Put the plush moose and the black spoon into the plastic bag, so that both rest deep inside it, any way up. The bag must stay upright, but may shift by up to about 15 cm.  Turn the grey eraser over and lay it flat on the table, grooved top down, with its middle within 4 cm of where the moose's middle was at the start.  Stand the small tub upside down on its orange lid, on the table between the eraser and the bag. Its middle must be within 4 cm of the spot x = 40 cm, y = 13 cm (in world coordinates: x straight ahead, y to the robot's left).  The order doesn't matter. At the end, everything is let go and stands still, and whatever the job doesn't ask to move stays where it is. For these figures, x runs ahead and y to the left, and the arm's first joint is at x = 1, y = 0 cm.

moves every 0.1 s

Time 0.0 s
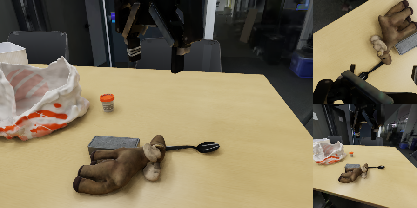C527 R494527334499600502425498566088e405438256

R506510507500506500500
R512520513500513500500
R524539526499525500500
R533556537499535500500
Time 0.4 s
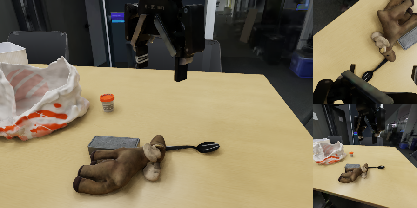C527 R498532337500600502435499576088e409437261

R539566545499541501500
R543571550499544502500
R545568550499544502500
R546565550499544501500
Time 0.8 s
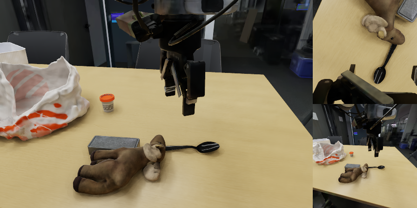C527 R507553349501600500473500596088e423440277

R539550542500535501500
R531536534500527501500
R520518524501517501500
R513505516502510500500
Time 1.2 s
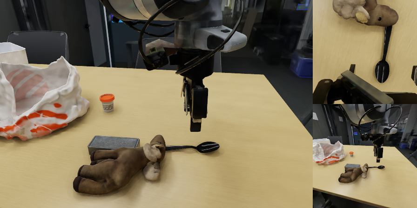C527 R515566357500600498498502600088e433445289

R507497511502505500500
R503494508502503500500
R502495507502503500500
R501496506502503501500
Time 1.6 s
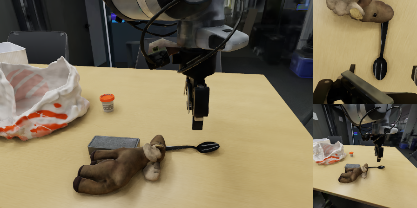C527 R516565359500600499500501600088e434446290

R500497505
R500498503
hold
hold
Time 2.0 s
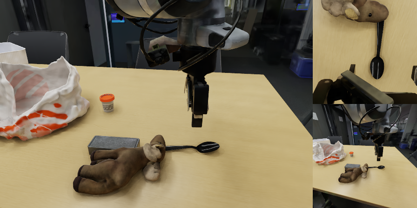C527 R516565360500600501502499600088e434446290

hold
hold
hold
hold
hold
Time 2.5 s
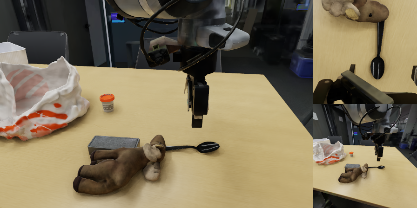C527 R516565360500600501502499600088e434446290

hold
hold
hold
hold
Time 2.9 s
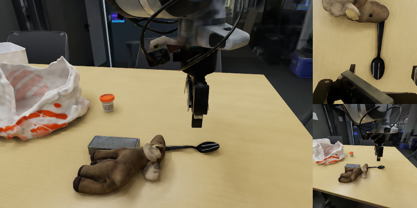C527 R516565360499600500502500600088e434446290

R499508500500500500488
R497515501500500500488
R494530503499500500465
R493543505500500499475
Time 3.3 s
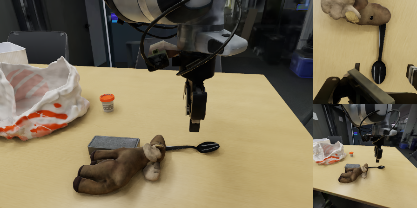C527 R515569360498600499502501600071e436447292

R494550506501500498470
R495553504501501498480
R497543502501501498490
R498533501
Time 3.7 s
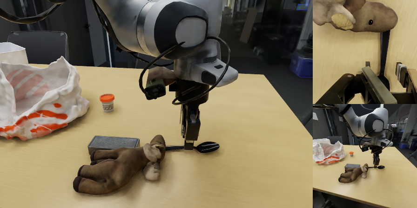C527 R514583361497600498502502600046e440451297

R499519501502500497500
R499511502502500497500
R499504501502500497500
hold
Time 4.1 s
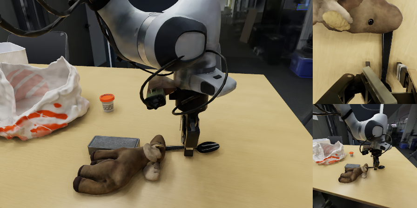C527 R514587361498600498502502600046e442453299

hold
hold
hold
R497500500
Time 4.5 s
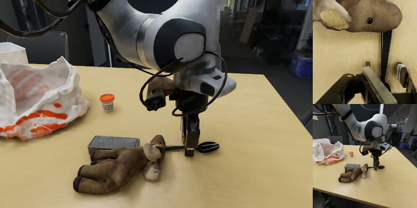C527 R514588361499600499502501600046e442453299

R497499499
R497498499
R498497498
R498497498
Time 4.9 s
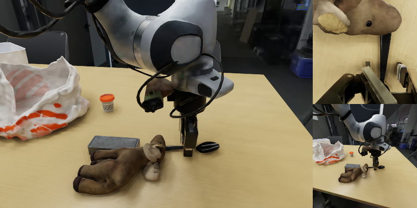C527 R514588362500600500502500600046e442453299

R499497498
R500497498
R501498499
hold
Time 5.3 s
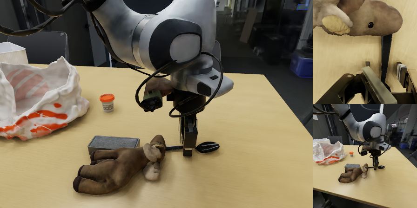C527 R513587361500600500502500600046e441452298

hold
hold
hold
R500501500500500501460
R500501500500500501460
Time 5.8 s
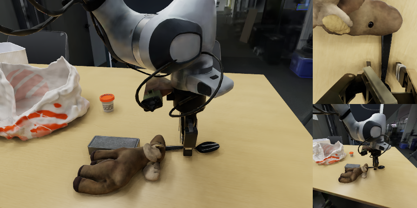C527 R513587361500600500503500600038e441452298

R500501500500500501460
R500501500499500500468
R500501500499500500478
R500501500499500500486
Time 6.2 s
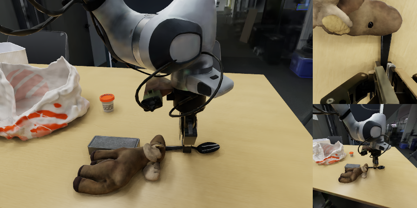C527 R513587361500600500503500600015e441452298

R500501500499500500486
R500501500499500500486
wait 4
R506500499
R510499499
R519494499
R527490500
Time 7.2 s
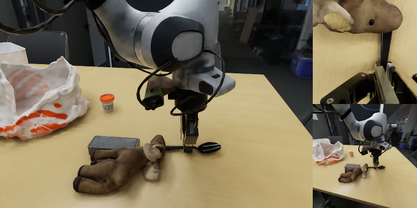C527 R515586361500600499504501600015e441452298

R527476501500498500490
R524463502500497500490
R504455508501490500490
R484450513501483500490
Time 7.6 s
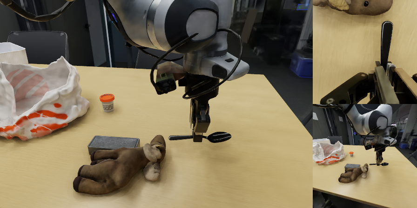C527 R519578362499600499502501600015e440451297

R458452521501474500490
R438456527501468500490
R425462529501463500490
R419465526500461499490
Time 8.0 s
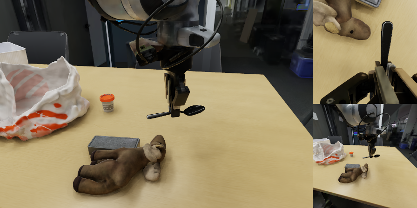C527 R502566372498600499473500596015e432446293

R420467523500461499490
R422467522501461499490
R424466522501461499490
R426466522501461499490
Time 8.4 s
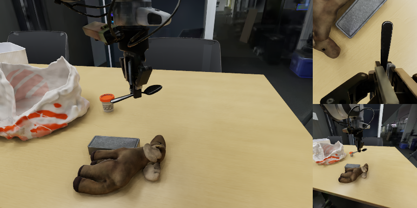C527 R477556382498600499440500580015e423442288

R426467523501460498490
R427467524501460498490
R427468524501460498490
R429468525501461499490
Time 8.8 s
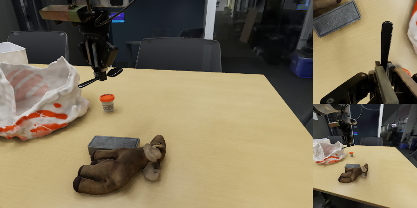C527 R452548390499600499415500552015e416440285

R430467527501461499490
R431466531501461499490
R431468534501461500490
R430470535501460500490
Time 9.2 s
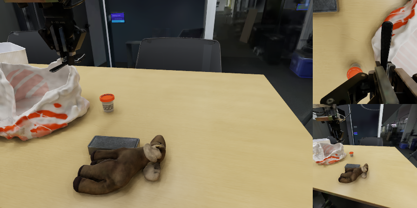C527 R431540397499600499402500522015e412439284

R430477537501460500490
R429483540501459500490
R430491542501460500490
R432496544500461500490
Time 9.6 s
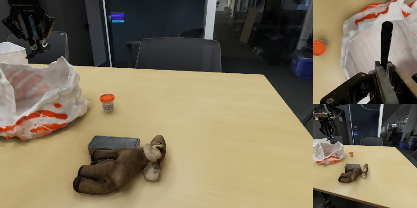C527 R404533406500600500402500479015e409440288

R448499538500468500490
R462500533500475501490
R482500524500484501490
R495499518500490501490
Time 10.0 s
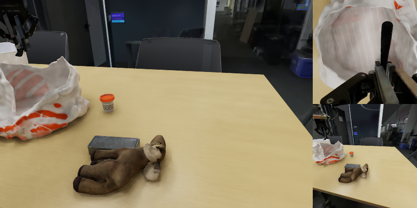C527 R392533412500600499408500460015e408443295

R502498513500493500490
R503498511501495500490
R502497509501495500490
R502498508501495500490
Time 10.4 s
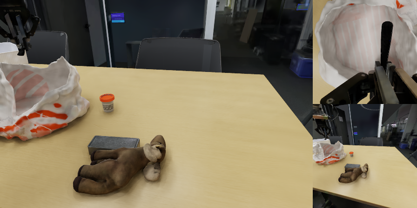C527 R392533413500600499410500457015e409444297

R501498507501496500490
R501500505
R501500503
hold
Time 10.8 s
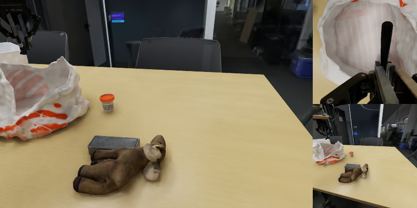C527 R392533415500600499411500454015e409444298

hold
hold
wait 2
R506512494
R512524489500502500490
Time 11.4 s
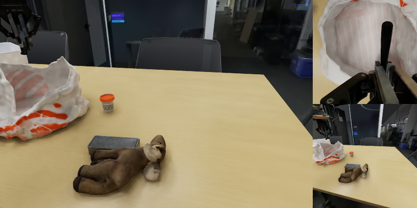C527 R393533415500600499411499454015e409444298

R512545488
R509561491
R505571494
R502576496
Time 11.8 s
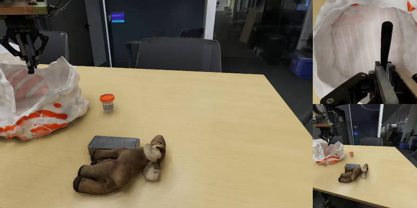C527 R395549412500600497411499454015e411446301

R501576498
R501574499502502500490
R501567500503503500490
R500561500503503500490
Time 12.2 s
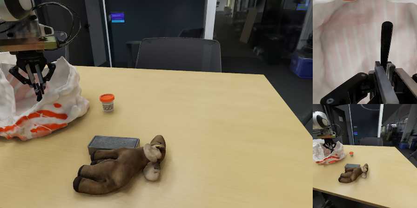C527 R395571412499600497412498453015e413450309

R500549500503503499490
R499539500502504499490
R499526500503504499490
R499517500503504499490
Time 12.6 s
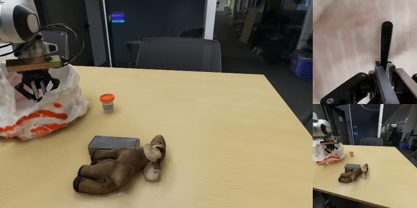C527 R395583412498600497412497453015e414454314

R500509500503504498490
R500505499503504498490
R500502499503503498490
R500502499503503499490
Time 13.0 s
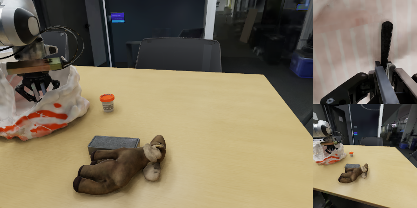C527 R395584412499600497412498453015e415455315

R501502499502503499490
R501502499502504499490
R500502498502503499490
R500501497
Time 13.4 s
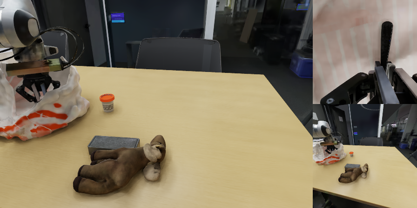C527 R395585413499600499411499455015e414455315

R500499497
R501498497
R501498497
R501498497
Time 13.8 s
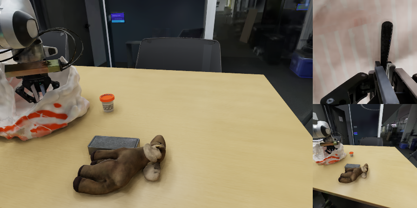C527 R395585412500600500410499456015e414454315

R501498498
R501498499
R501498500
hold
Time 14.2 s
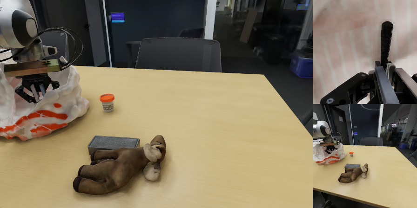C527 R395585412500600500410500455015e413454314

hold
hold
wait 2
R500500500500500500526
R500500500500500500526
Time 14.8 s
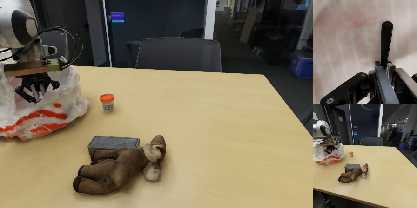C527 R395584412500600500410500455019e413454314

R500500500500500500526
R500500500500500500516
R500500500500500500507
hold
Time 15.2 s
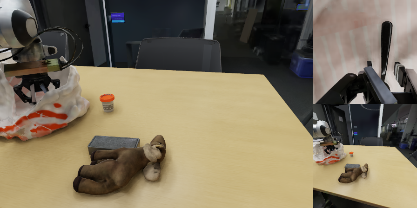C527 R395584412500600500410500455041e413453313

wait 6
R500487500
R500475500
R500449500
R499428498
R497412497
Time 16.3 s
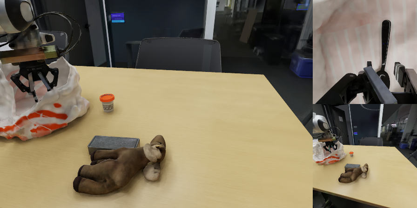C527 R397572413502600501410503456041e412450308

R495405497498499503500
R498410493498500503513
R502418490498500504513
R519448474497505504540
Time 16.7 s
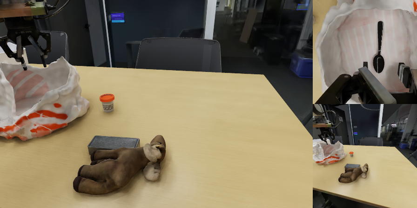C527 R398545411504600502409504460053e409443295

R535473459497510505536
R548498447498514505535
R555513438498516505525
R555518435499516504516
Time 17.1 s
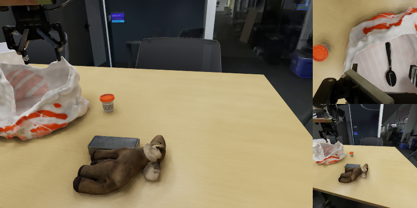C527 R412541400503600499404503473082e409440286

R554518436501516504506
R552517437502516504500
R552516438503517503500
R552515440503517503500
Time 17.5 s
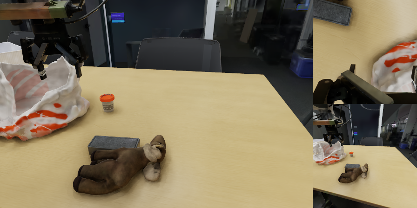C527 R435548379502600497400502495088e407437273

R551515441504517503500
R551515443504517503500
R552515444504517503500
R553515445504517502500
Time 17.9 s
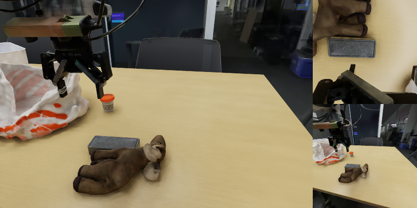C527 R453553360501600497401502516088e406437264

R554514445503517502500
R554514447503516501500
R554513450502515500500
R543510462502511500500
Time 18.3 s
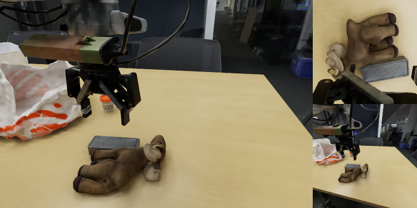C527 R470558343499600498407500536088e406437261

R532507473502507499500
R519503488
R510500497
R505499502
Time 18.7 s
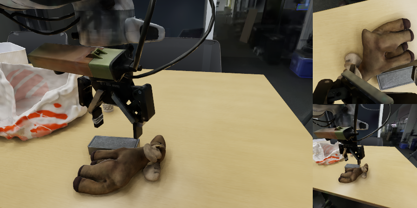C527 R476560338499600499409500542088e406437260

R504498503
R504498502
R504498502
R504499502
R503499501
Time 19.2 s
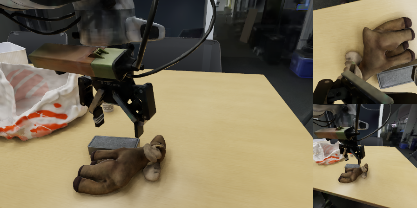C527 R476560338500600500408500540088e406437260

R502499501
hold
hold
hold
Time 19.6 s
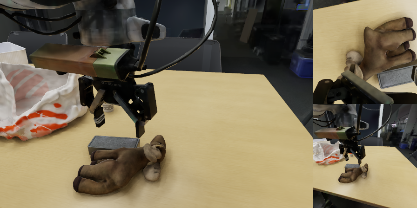C527 R477560338500600500408500539088e406437260

hold
R500507501500500501492
R501514501500501501492
R501529501500501501479
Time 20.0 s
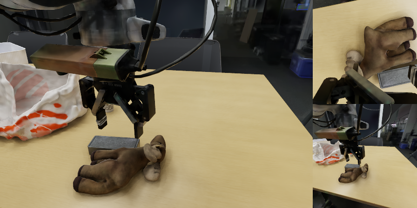C527 R477560338501600500408500539079e407437261

R500544500499501501486
R499551499499501501488
R499553499
R500545500
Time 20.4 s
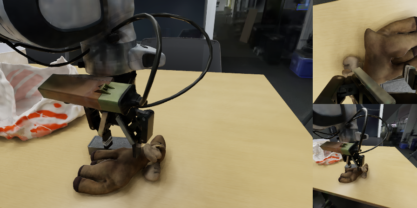C527 R477572338501600500408501539066e412437267

R500537500
R500526500
R500518500
R500511500
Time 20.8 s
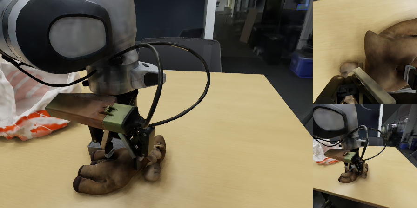C527 R477579338500600500408500539066e416438272

R500507500
R500505500
R500505500
R500505500
R500504500
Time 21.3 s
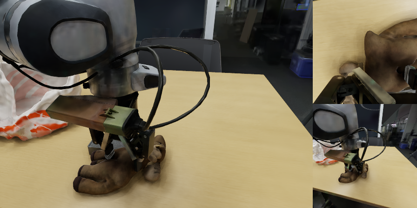C527 R477580338500600500408500539066e417438273

R500503500
hold
hold
hold
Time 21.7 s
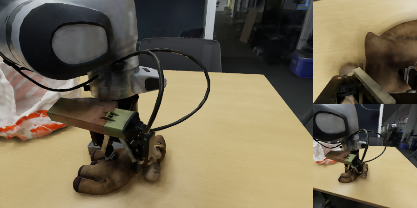C527 R477581338500600499408500540066e417438274

hold
R499499501
R499499502
R499499502
R499499502
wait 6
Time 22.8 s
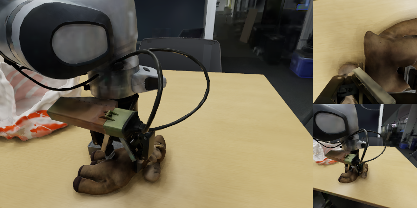C527 R477581339500600500408500540066e417438274

hold
hold
R500499499500500500460
R500499499500500500460
R500500499500500500460
